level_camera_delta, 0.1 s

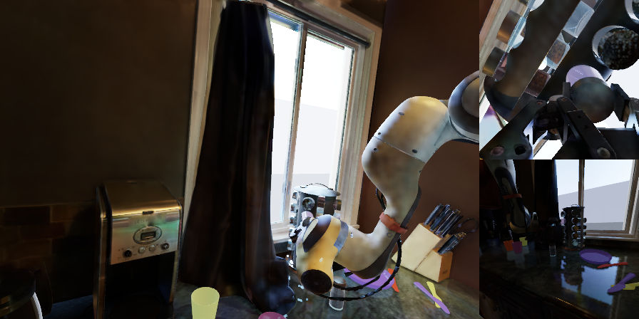R 281 291 837, 23 -7 97, -83 50 24, 44. Camera 523, 1 9 100, 100 -8 0

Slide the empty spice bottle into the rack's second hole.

R500495517498503500460
